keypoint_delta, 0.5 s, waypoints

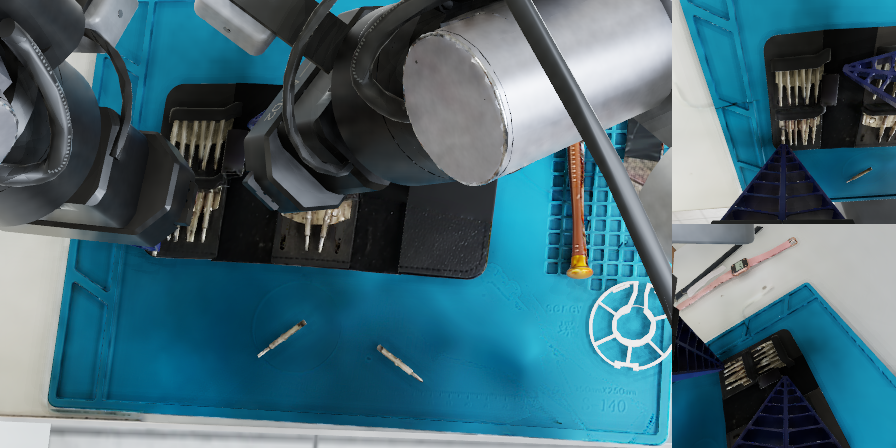R -318 853 301, -77 61 21, 47 30 83, 0. L -383 851 241, 0 100 0, 99 -1 -17, 2. Camera 869, -29 92 26, 95 30 0

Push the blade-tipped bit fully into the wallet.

R500503499502502500502501500 L499500507495500500505500501
